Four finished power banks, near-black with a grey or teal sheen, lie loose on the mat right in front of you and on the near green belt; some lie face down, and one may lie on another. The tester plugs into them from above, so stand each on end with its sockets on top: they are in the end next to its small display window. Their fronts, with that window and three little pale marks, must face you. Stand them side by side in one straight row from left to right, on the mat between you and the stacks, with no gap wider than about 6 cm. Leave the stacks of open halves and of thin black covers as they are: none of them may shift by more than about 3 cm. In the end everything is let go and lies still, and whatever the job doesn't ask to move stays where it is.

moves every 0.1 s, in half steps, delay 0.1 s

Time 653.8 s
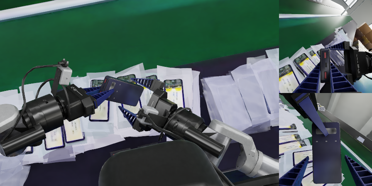C578 R492730300417526549538464585094e609702233 L484722302579536549560439448020e389658227

R563488465482502498500 L490512479504506509490
R567492464464506496500 L480524459508512520490
R564498471458510497500 L464530433512522531490
R559506476453512500500 L449530417517528536490
R559516482451512501500 L440530411516530538490
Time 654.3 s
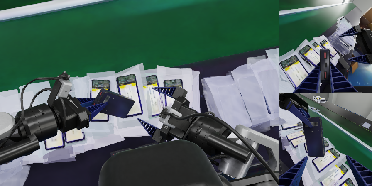C578 R508729291420541543544493589095e622685232 L475728290577549542562458434020e388651222

R558520486451512501500 L442530409512530538490
R556526488451514501500 L448528411513532536490
R557534490451516499500 L453532406513534534490
R559538491452516495500 L478542405512536531490
R559540493453516492500 L498552405510538531490
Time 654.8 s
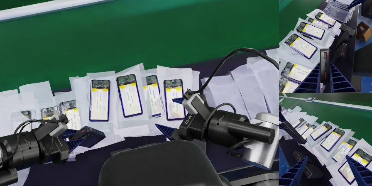C578 R522736287424557530555534576095e629666241 L462738265567569526548487413020e387640215

R557544492454518486500 L521566425510540529490e501522533
R555544492457520480500 L532586438512544531490
R551544491461520473500 L531592454509538525505e500572555
R549544492464520467500 L526594473510532519500e501584549
R543540493469522466500 L521580488510520512500e501580531
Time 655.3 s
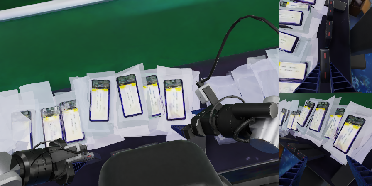C578 R536747284442580515575546547095e627659250 L465752253559580514526497404020e387645219

R541538493471524465500 L513558499505508505500e499564512
R541538493475526464500 L504524499
R539536492478526462500 L500508502
R539536490480528461500 L502502502502500498531
R541536493482530461500 L500498502502500498531
